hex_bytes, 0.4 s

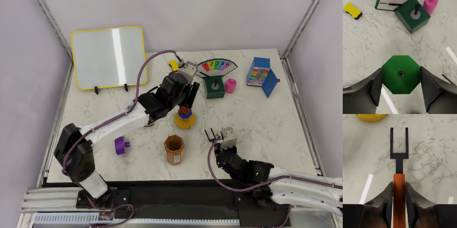R 161 894 340, -25 51 82, 96 -1 30, 18. L 34 744 517, 43 50 75, 87 0 -50, 58. Camera 963, -3 87 50, 100 3 0

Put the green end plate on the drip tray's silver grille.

800800800800800800FF07CC67F71775C865844CEB
